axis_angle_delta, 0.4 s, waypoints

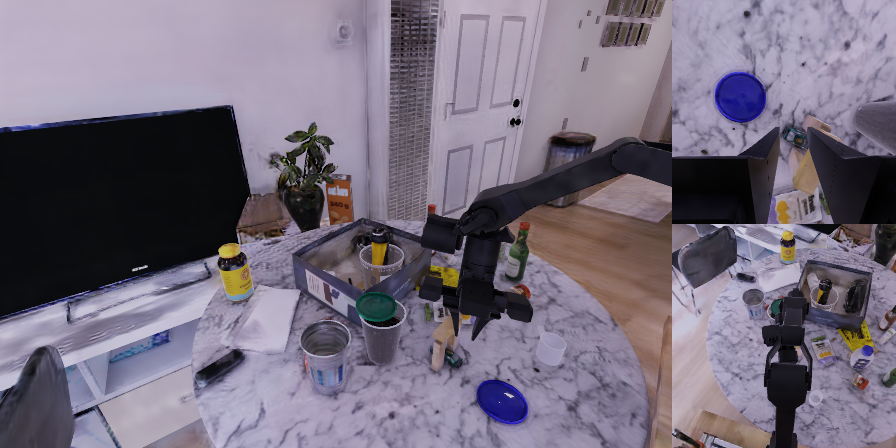R 350 124 120, -5 23 -97, 91 41 5, 25. Camera 171 609 582, 66 -62 -43, -70 -71 -5

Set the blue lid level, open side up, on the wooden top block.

position: -5.9 3.5 -7.8; rotation: -0.32 -0.18 0.93 35.4; gripper: 2.6
